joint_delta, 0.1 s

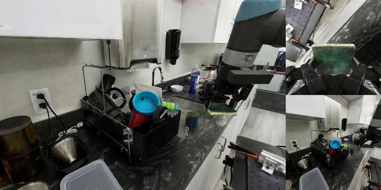R joints -166 -100 121 -118 -102 -118, 385 183 392, 16 -18 -97, 75 66 0, 69. Camera 282 675 588, 64 -68 -34, -73 -69 0

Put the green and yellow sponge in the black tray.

R486472494541496534490
